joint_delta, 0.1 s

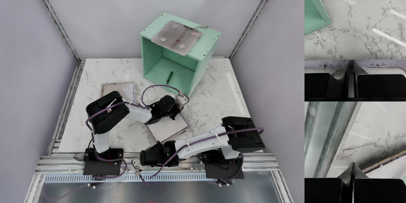R joints 96 101 57 -26 22 -30, 37 40 36, 32 37 -87, 75 46 47, 0. L joints -59 106 48 30 0 1, 245 -101 59, 45 -76 -47, -86 -51 0, 6. Camera -162 50 838, 51 1 -86, 2 -100 0

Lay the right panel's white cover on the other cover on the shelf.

R492488483507486489500 L491454431512488493499
